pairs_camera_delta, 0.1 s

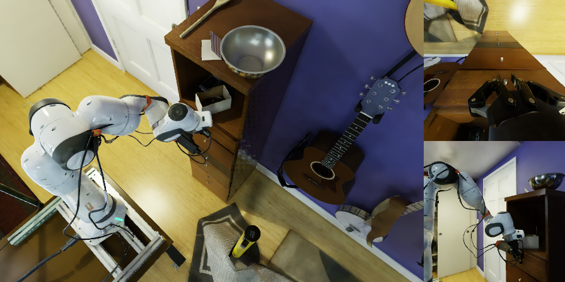R -42 -47 1292, 24 16 96, -78 -56 29, 36. Camera 1284, 0 -45 -89

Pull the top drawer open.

position x=+7 y=-6 z=+6 rotation rx=+0.7 ry=+0.5 rz=+0.2 grip=+1
